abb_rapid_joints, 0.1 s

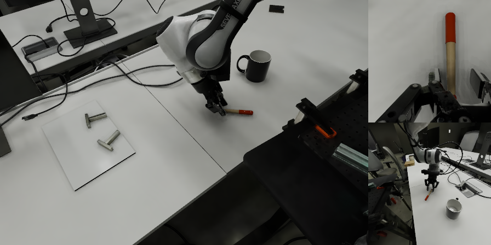R joints -9 70 30 -99 -56 118 7, 438 121 23, -36 -40 -84, -77 64 2, 44. Camera 19 502 634, 56 -30 -78, -51 -86 -4
MoveAbsJ [-8.7,70.2,29.6,-98.7,-55.6,117.9,7.0], vmax, fine, tool0;
g_MoveTo 43.8;

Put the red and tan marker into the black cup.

MoveAbsJ [-8.8,70.2,29.3,-99.2,-57.1,120.7,8.9], vmax, fine, tool0;
g_MoveTo 43.3;
